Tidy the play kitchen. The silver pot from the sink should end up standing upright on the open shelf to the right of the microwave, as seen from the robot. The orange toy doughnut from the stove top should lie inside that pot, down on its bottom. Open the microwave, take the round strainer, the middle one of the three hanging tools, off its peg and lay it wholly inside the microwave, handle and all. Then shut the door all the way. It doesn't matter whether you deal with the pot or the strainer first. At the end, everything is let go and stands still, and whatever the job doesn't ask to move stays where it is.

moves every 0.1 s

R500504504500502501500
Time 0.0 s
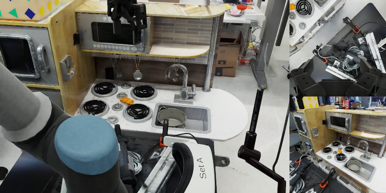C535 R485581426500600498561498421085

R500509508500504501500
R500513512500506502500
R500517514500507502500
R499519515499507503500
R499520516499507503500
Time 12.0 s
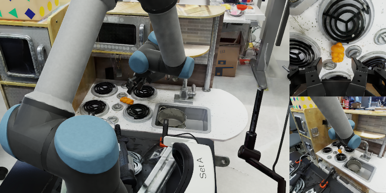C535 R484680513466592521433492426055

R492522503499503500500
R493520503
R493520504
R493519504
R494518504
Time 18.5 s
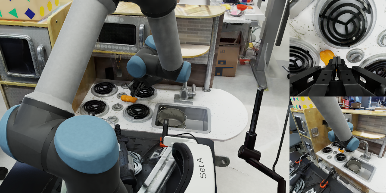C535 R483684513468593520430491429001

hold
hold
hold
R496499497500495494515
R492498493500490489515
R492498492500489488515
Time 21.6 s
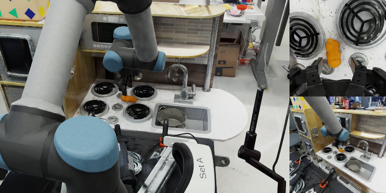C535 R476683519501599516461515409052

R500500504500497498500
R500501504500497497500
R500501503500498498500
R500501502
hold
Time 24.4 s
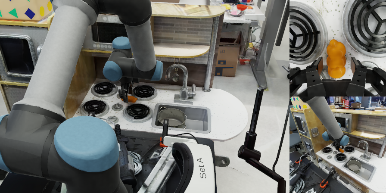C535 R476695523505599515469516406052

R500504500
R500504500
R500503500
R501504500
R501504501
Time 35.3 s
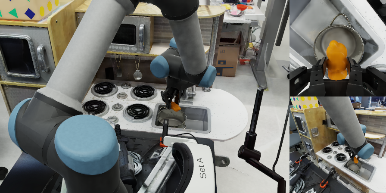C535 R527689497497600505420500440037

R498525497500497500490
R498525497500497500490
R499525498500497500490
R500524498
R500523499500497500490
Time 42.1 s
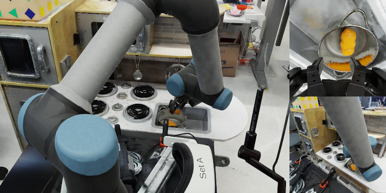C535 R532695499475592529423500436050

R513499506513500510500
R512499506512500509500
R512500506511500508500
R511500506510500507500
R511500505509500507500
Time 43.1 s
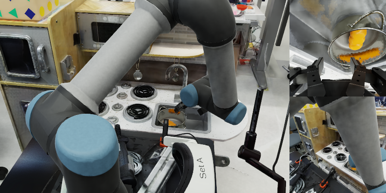C535 R536695501461580546423499436050

R507499503505500503500
R507500503505500503500
R507500503505500503500
R506500502505500503500
R506500502505500503500
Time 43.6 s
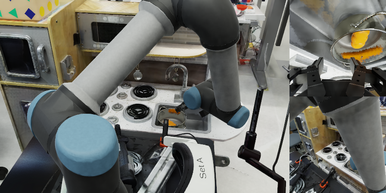C535 R537695502458576549423500436050

R506500502504500503500
R506500502504500503500
R506500502504500503500
R506500503504500503500
R506500503504500503500
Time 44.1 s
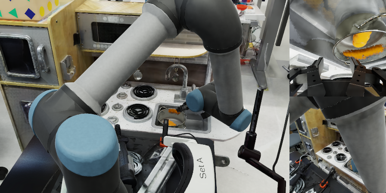C535 R538695503455573552423499436050

R505500502504500502500
R505500501503500501500
R504500501
R504500501
R503500501
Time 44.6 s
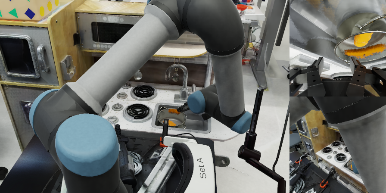C535 R539695503454571554423500436050

R503500501
R502499500
hold
hold
hold
hold
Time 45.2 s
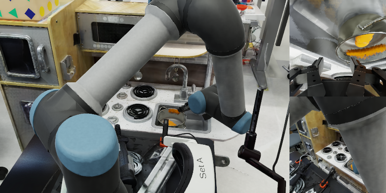C535 R540695503455570555423500436050

R499504501499500500483
R498508502499500500483
R497511503499500500483
R496514504
R496515504500500501490
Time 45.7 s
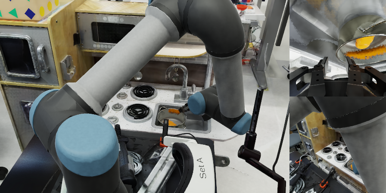C535 R540697504455571554423500436033

R496514504500500501494
R496514503500500501494
R496512503500500500494
R496511503
R496510503
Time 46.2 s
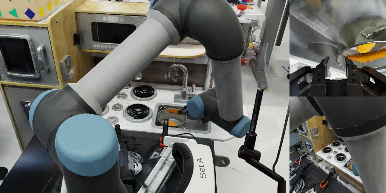C535 R539701504455570554423500436028

R496509503
R496509503
R497508502
R497508502
R497507502
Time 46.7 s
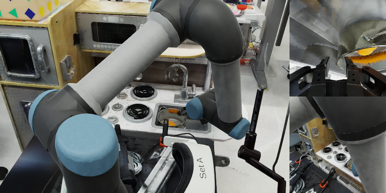C535 R538703505455571555423500436028

R497507502
R497506502
R497506502
R498505501
R498505501
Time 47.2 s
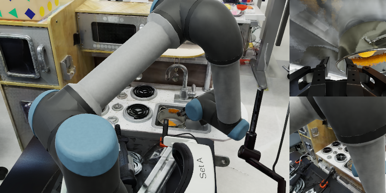C535 R538704506455571555423500436028

R498505501
R497505501
R497505501
R497505501
R497505501
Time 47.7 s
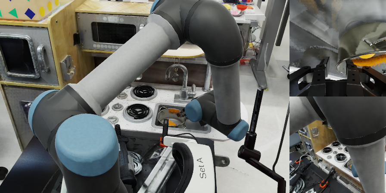C535 R538705506455571555423500436028

R498505501
R498504501
R498504501
R498503501500500501473
R498503501500500501473
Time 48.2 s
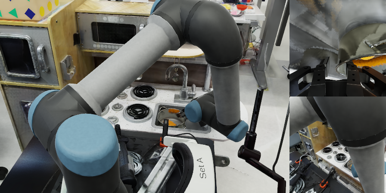C535 R538706506455571554423500436028

R498502501500500501473
R498501500
R499500500499500500486
R499500500499500500490
R499500500499500500490
R500500499500500500490
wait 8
R500494499
R500488499499501500490
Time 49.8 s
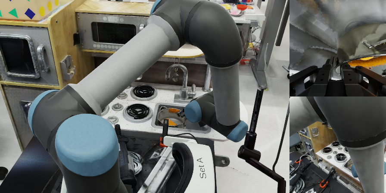C535 R537707506454570554423500436010

R500483499
R501477500
R501474500499501500491
R502473500
R502472500499501501491
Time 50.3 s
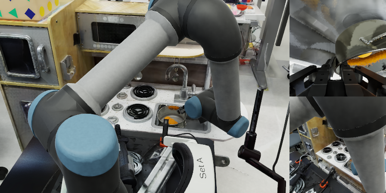C535 R537701506454571554423499436009

R502472501
R502471500499503502491
R502471499498504502491
R502471498497506503491
R502471498496507503491
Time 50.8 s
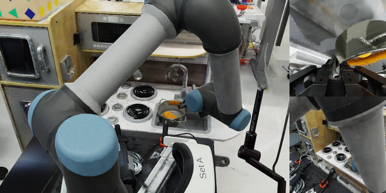C535 R537694505454571554421496439009

R502471497496507503491
R502471497496507504491
R502471497496507504491
R502476497497506503491
R502476497497508502491
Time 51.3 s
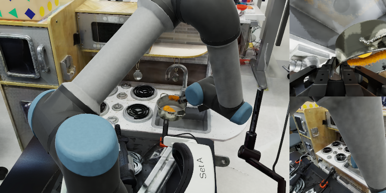C535 R537687504455571554417490445009

R502476497498509502491
R502474496498511502491
R502473496498512502491
R502472496498513501491
R503476496499511501491
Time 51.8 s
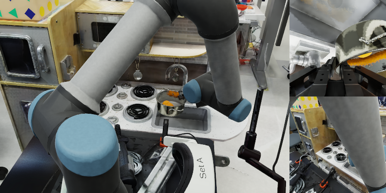C535 R536680503459572557412486454009

R502476496499512500491
R502475496500513500491
R502474495500514500491
R502473495500515500491
R502477496501512500491
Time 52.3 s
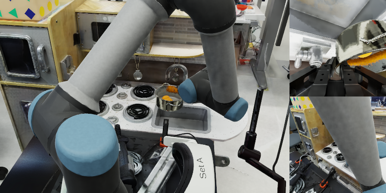C535 R536674502466572561407485466009

R502477496501513499491
R502477495501514499491
R502475495500515499491
R502474494500516499491
R501478496500513500491
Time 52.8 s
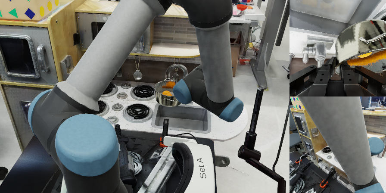C535 R536668500476572565403485480009

R501478496501513500491
R501477496501514500491
R500475495501515499491
R500473495501516499491
R500472494500516499491
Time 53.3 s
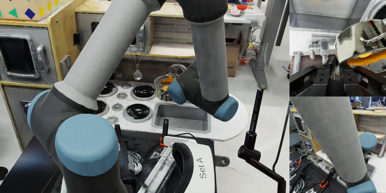C535 R536663498486572568401485495009

R500472494500517499491
R500472494500517499491
R500472494501517499491
R500472494501517499491
R500472494501517500491
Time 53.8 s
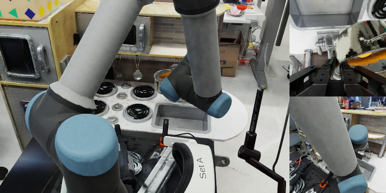C535 R536655496498572569402486512009

R500472494501517500491
R500472494501517500491
R500477495501513499491
R500477495501513499491
R500477495500514499491
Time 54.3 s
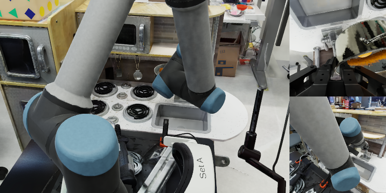C535 R536649494509572569405485528009

R500475495500515499491
R500473494500516500491
R500472494501517500491
R500472493501517500491
R500472493501517499491
